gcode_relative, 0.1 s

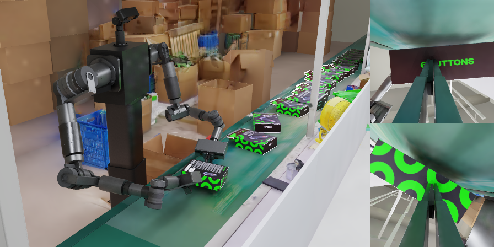R 458 -233 66, 16 91 -39, -90 -3 -43, 0. L 454 -45 55, 3 -94 -34, 100 4 -1, 0. Camera 951 -1672 888, -33 88 -34, 94 35 0

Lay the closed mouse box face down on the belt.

T1 G91 G1 X0.0 Y-0.5 Z-1.6 A-0.7 B0.0 C-0.1 S0.0
T2 G91 G1 X-0.4 Y-0.4 Z-1.0 A0.2 B-0.1 C0.0 S0.0
